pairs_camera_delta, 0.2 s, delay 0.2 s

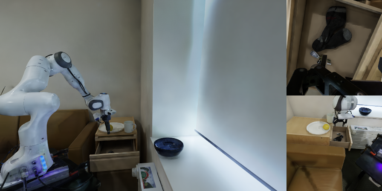R -307 319 1241, 5 98 21, -36 -18 92, 88. Camera 737, 0 -99 -14

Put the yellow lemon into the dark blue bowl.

position x=-13 y=-37 z=+31 rotation rx=+3.7 ry=-18.5 rz=-8.8 grip=+1
